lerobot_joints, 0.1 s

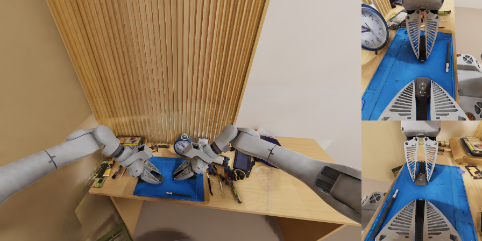R joints -11 -38 -59 -87 13 -20 60, 470 46 24, -6 68 -73, 100 9 0, 18. L joints 24 61 45 -102 -14 25 -60, 461 140 23, 5 -56 -83, -100 -9 0, 35. Base. Camera 51 27 662, 81 0 -59, 0 -100 0
{"right_j1.pos": -11.2, "right_j2.pos": -37.7, "right_j3.pos": -58.8, "right_j4.pos": -87.1, "right_j5.pos": 12.6, "right_j6.pos": -20.0, "right_j7.pos": 59.6, "right_grip.pos": 15, "left_j1.pos": 23.7, "left_j2.pos": 60.6, "left_j3.pos": 44.7, "left_j4.pos": -102.4, "left_j5.pos": -14.2, "left_j6.pos": 24.9, "left_j7.pos": -60.3, "left_grip.pos": 29, "forward.pos": 0.0, "left.pos": 0.0, "turn_left.pos": 0.0}

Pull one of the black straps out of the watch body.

{"right_j1.pos": -11.2, "right_j2.pos": -37.7, "right_j3.pos": -58.8, "right_j4.pos": -87.1, "right_j5.pos": 12.6, "right_j6.pos": -20.0, "right_j7.pos": 59.6, "right_grip.pos": 26, "left_j1.pos": 23.7, "left_j2.pos": 60.7, "left_j3.pos": 44.7, "left_j4.pos": -102.4, "left_j5.pos": -14.2, "left_j6.pos": 24.9, "left_j7.pos": -60.3, "left_grip.pos": 42, "forward.pos": 0.0, "left.pos": 0.0, "turn_left.pos": 0.0}
